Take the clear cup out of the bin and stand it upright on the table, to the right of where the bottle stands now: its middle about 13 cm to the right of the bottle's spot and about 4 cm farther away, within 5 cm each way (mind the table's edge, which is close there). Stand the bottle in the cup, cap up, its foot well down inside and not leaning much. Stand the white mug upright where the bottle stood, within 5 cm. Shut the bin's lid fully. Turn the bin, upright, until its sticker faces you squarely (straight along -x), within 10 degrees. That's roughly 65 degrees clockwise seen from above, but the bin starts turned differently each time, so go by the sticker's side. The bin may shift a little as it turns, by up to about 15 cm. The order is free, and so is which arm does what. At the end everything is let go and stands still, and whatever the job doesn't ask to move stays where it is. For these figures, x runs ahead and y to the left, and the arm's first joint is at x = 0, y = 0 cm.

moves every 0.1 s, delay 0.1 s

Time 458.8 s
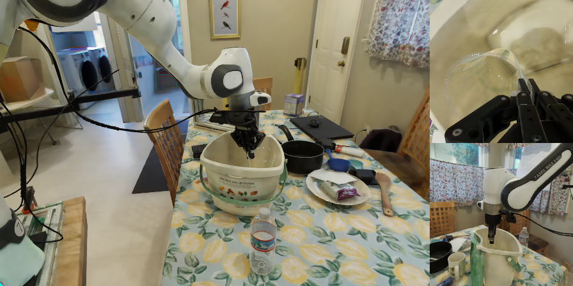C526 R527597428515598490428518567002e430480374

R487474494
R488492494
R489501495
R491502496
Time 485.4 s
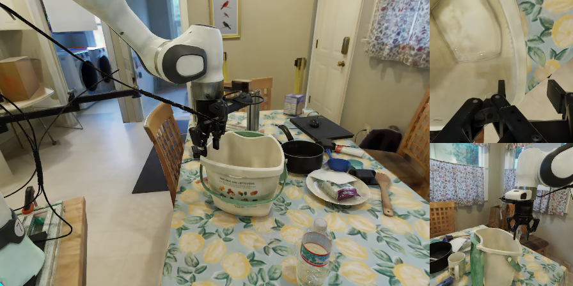C526 R492588415498600503434501425049e412460355

R499496500498502498500
R500496498498502498500
R501495497498502498500
R501495497498502498500
R501495497498502498500
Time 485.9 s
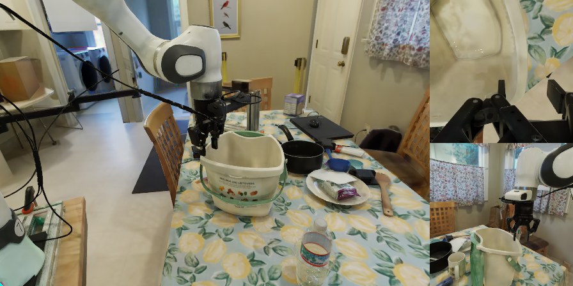C526 R492588416498600502434501425049e411459355

R501496498498502498500
R500497498
hold
hold
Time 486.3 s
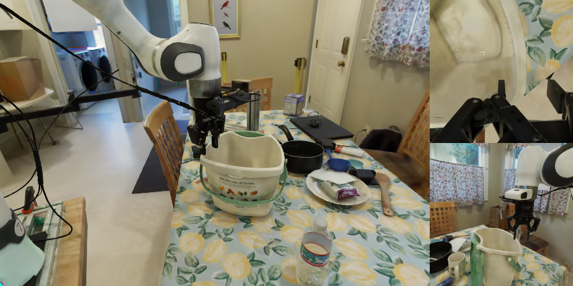C526 R492587416500600501433501426049e411459355

hold
hold
hold
hold
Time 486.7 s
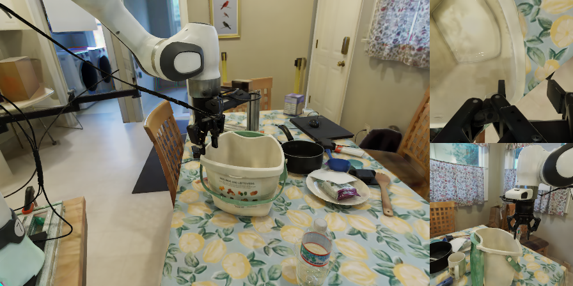C526 R492587415500600501433501426049e410459355

hold
hold
R499513502500499500495
R498522503500499500495
R498528503500499500495
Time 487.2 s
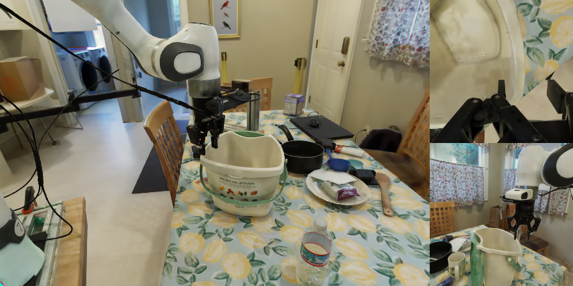C526 R491588415500600500433500425044e411459355

R500530504
R502528504
R503524504
R504520503
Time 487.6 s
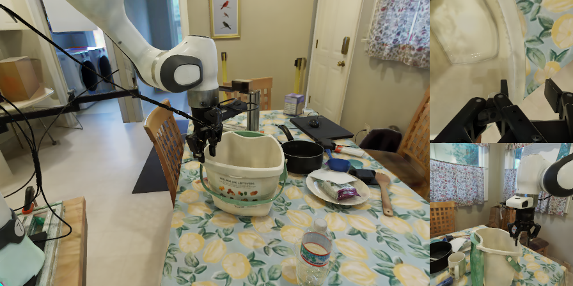C526 R490595415500600500434500425044e414461357

R504517503
R504515503
R504514503
R503514503
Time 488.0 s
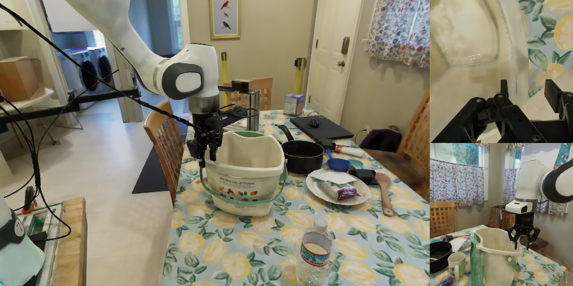C526 R490599415500600500434500425044e416462358

R503513503
R503510503
R503508503
R503506503
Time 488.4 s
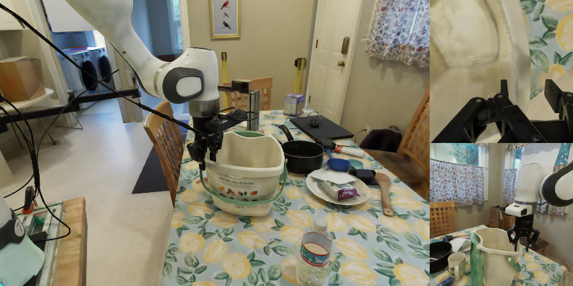C526 R490601415500600500434500425044e417463358

R503505503
R503504503
R503504503
R503504503
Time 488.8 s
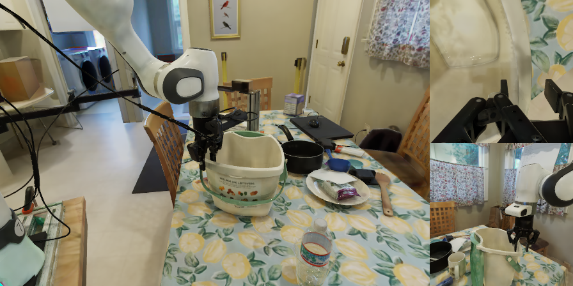C526 R490601415500600500434500425044e417463359

R503504502
R502502502
R502500501
R502499501
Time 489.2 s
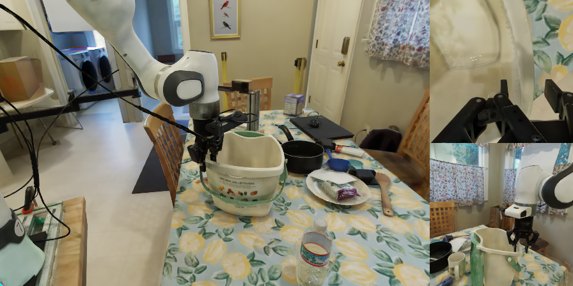C526 R491602416500600500434500425044e418464359

R502498501
R502499501
hold
hold
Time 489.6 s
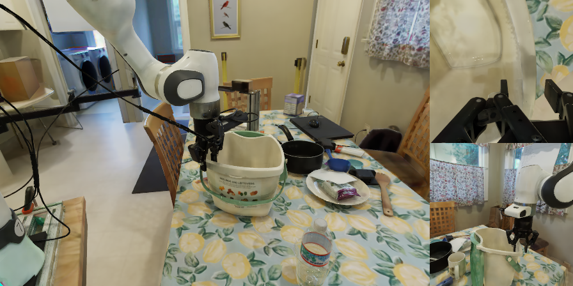C526 R491602416501600501434501425044e418464359

hold
hold
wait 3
R499499499499500500460
R499499499499500500460
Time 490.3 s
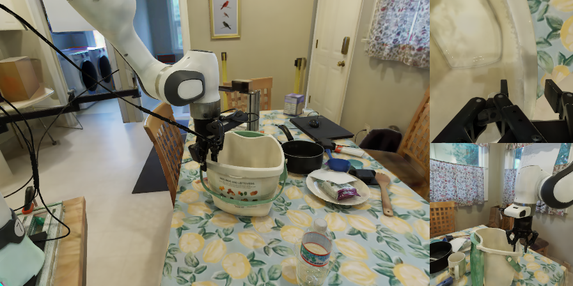C526 R491602416501600501434501425040e418464359

R499499499500500501460
R499499500500500501469
R498499500500500501478
R498499499500500501481
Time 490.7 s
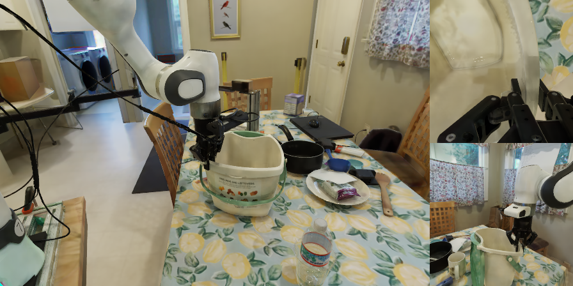C526 R492602416501600500434501425019e418464359

R492499501500505501481
R485498503500509501481
R477498506500516501490
R470498509500520500490
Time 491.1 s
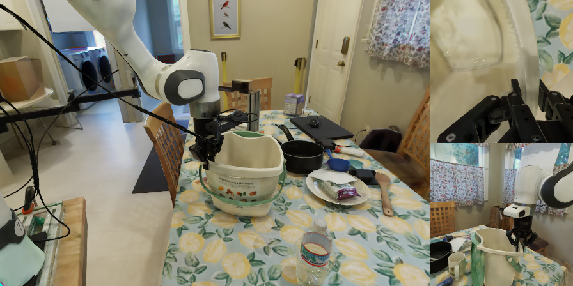C526 R490602417500600500429500430019e417464360

R466498509500523500490
R465498508501524500490
R466498506501525500490
R468498506501525500490
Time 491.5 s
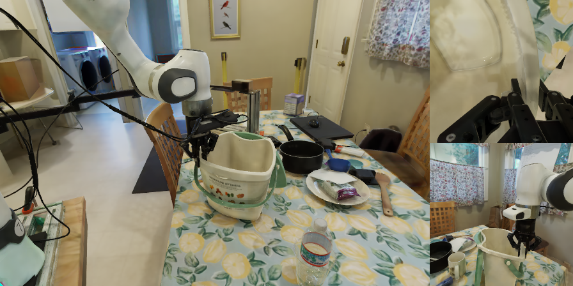C526 R483602421500600499415499448019e415463361

R470498506501526499490
R472498505502525499490
R478498502502519499490
R481498502502517499490
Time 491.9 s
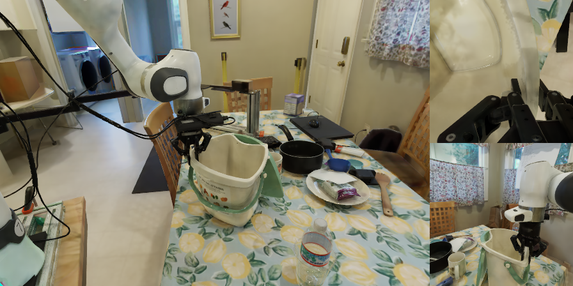C526 R476602424499600498405499469019e412462362

R483499502502516499490
R484499503503516499490
R486499501503513499490
R486499501503513499490
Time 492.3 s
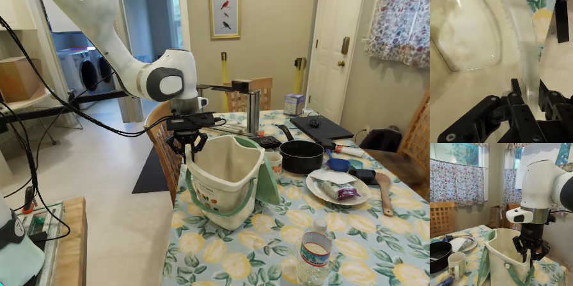C526 R474602426499600498402499482019e411461362

R486500502502514499490
R485500503502515499490
R486500503502513499490
R488500501502508499490
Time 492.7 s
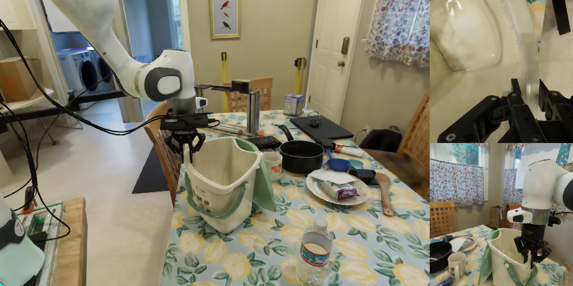C526 R472602427500600498400500494019e410461363

R490500500503505499490
R491500499503503500490
R491500498503502500490
R491500499503502500490
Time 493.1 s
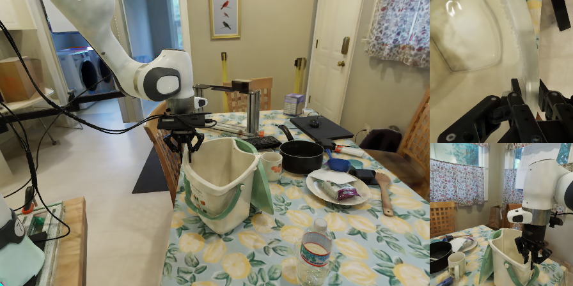C526 R472602427500600498400500497019e409461363

R492500498
R493500498
R495500498
R498500499
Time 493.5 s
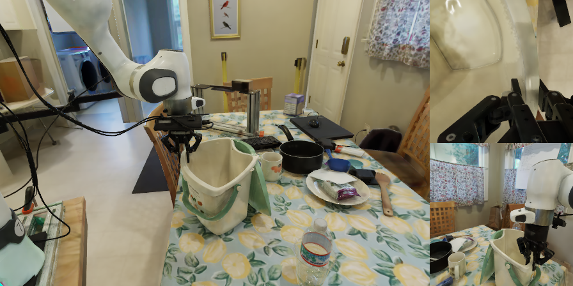C526 R469602427500600500400500499019e408460362

hold
hold
hold
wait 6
R502500500499499500525
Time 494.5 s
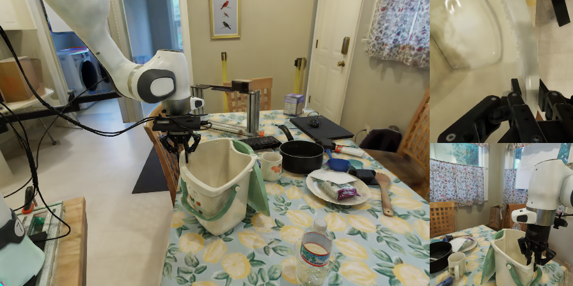C526 R469602427500600500400500499019e408460362

R502500500499499500525
R502500500499500500525
R502500501500500500517
R503486501500500499508
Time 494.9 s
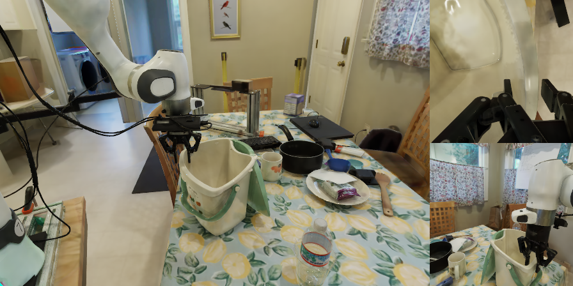C526 R469602426500600500400500499044e408460361

R503472502
R510451505
R516434508
R525438512499493498500
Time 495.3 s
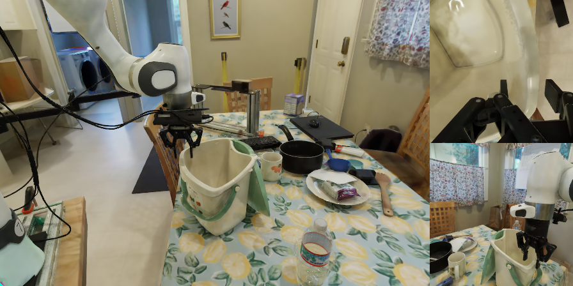C526 R471593428500600500400500499044e406459360

R532450514497486497500
R527471511497486498500
R534488512496485497500
R540498514495484497500
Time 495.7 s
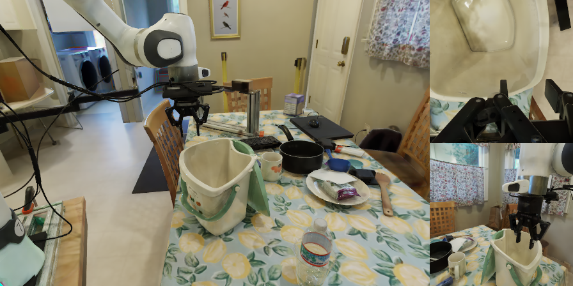C526 R478579432502600499401502486044e404458358

R545502517495483496500
R550504520495483496500
R552505522495483496500
R553505523494483496500
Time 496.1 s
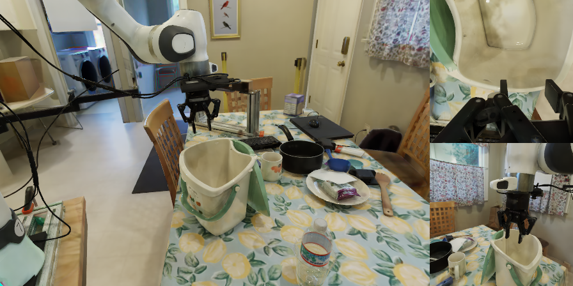C526 R490578436506600496405504469044e410461363

R554504523494482496500
R555504524494482496500
R555504524495482496500
R555506524495482496500
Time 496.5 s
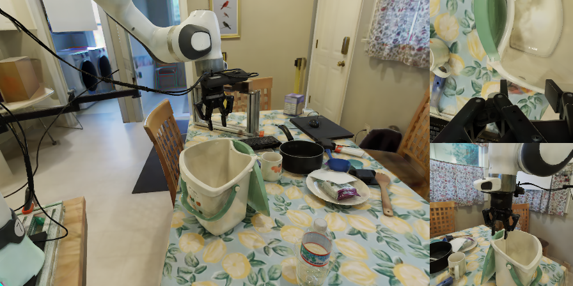C526 R503579442510599493412505452044e418468369

R555509524495481496500
R551510522495483496500
R551514522495482496500
R551517522495481495500
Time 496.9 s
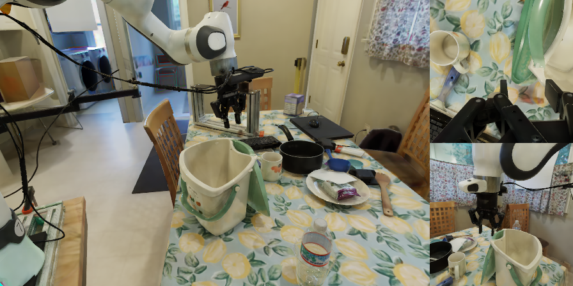C526 R516580448514599492423505436044e426476374

R545517519495483496500
R544522518495482496500
R544526517495481495500
R539524515496483495500
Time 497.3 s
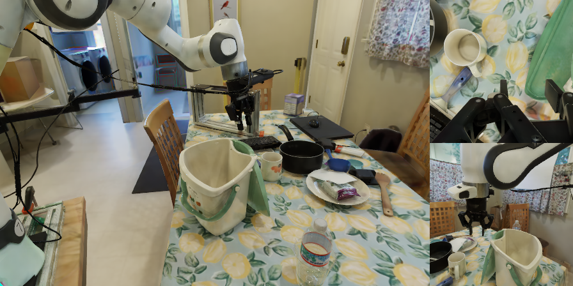C526 R527585452519598490437504423044e432486379

R538530514496483495500
R538534514497481495500
R534532513498483495500
R533536512498483495500
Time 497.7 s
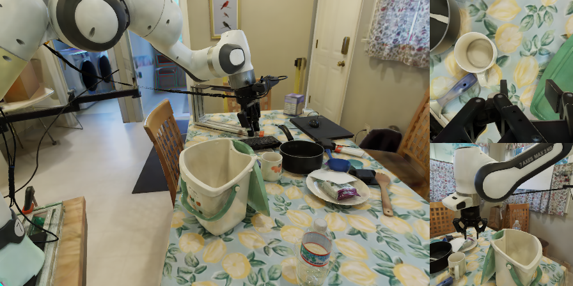C526 R535594454523597489452501413044e437495382

R530536511498484495500
R527535511499485495500
R523531510500487495500
R520526509500489496500
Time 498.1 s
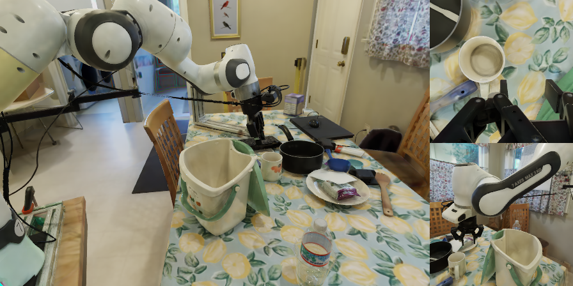C526 R541603455526596490465499406044e440503384

R516521508500491496500
R514517508501493496500
R512514508501494496500
R511513507501495497500
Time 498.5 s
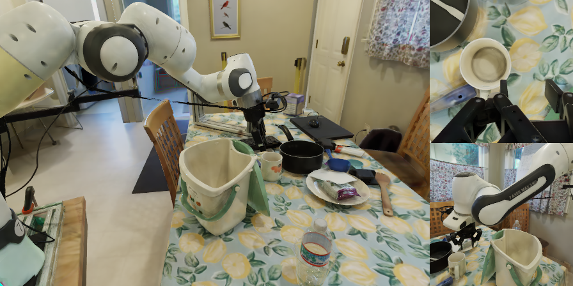C526 R543609455528595490472499404044e442508385

R510512507501495497500
R510512507501495497500
R510513506501495497500
R509510506502496497500
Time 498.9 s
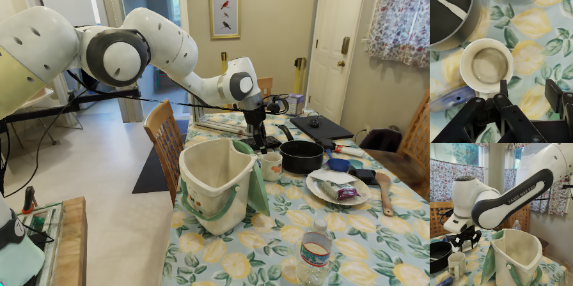C526 R544611455529595490476498403044e442510385

R508508506502497497500
R507505506502498497500
R506503506502499497500
R506503506502499497500
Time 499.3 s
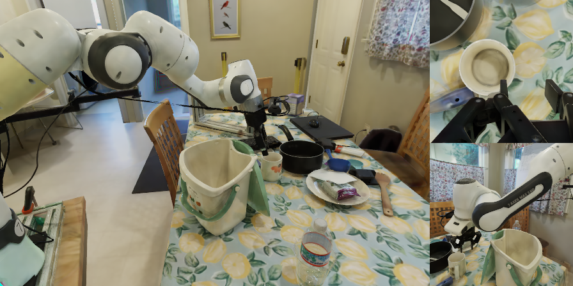C526 R545612455529595491477498403044e443511385

R505503506502499497500
R504504505
R502503504
R501502502
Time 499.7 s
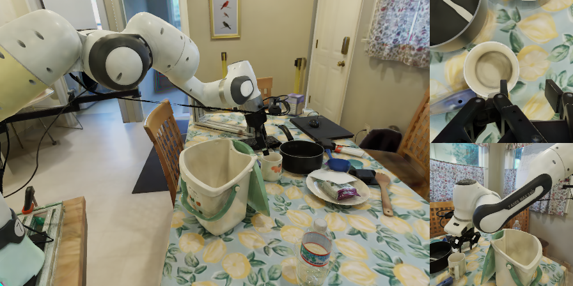C526 R546613456532595493480499402044e443511385

hold
hold
hold
hold
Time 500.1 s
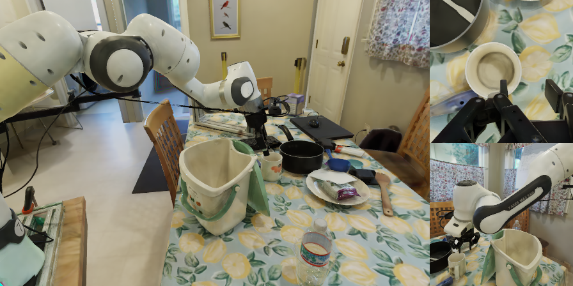C526 R547613457532595493479500402044e443512385

hold
hold
R502508499
R505517498
R509526497
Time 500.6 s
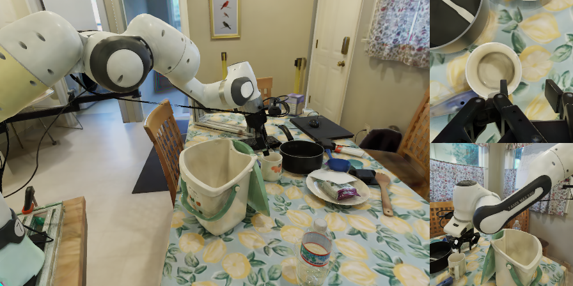C526 R547614457532595493478500402044e444514385

R512531497
R513531498
R513527499
R511518501
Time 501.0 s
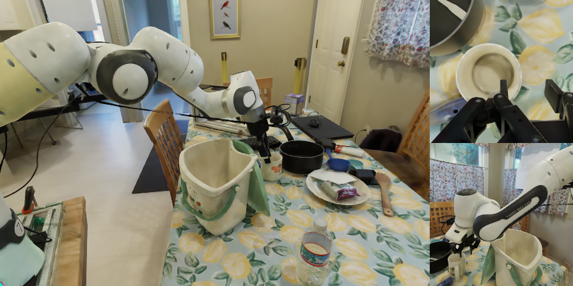C526 R549623455531595493477500403044e445520385

R510513502
R509509502
R508509501
R506509500
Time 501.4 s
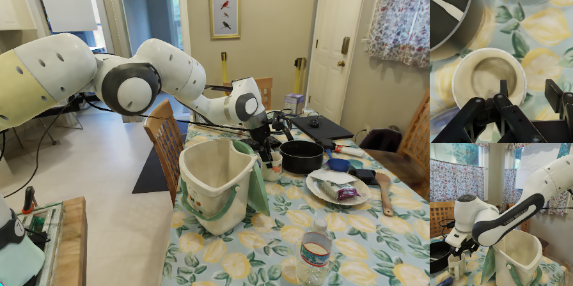C526 R550627455532595493476501403044e446525385

R506510499
R506510499
R505508499498497500500
R504505499498497500500
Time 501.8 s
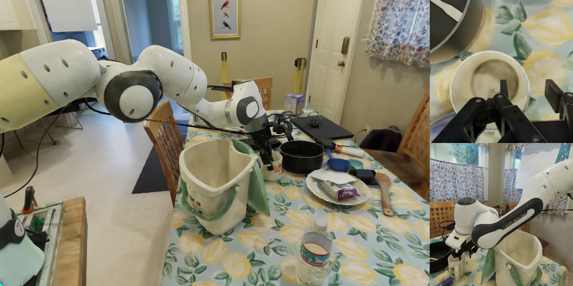C526 R552630455532595494476502403044e446529385

R503503499498497501500
R502500499498497501500
R501500499498497501500
R500500498498498501500
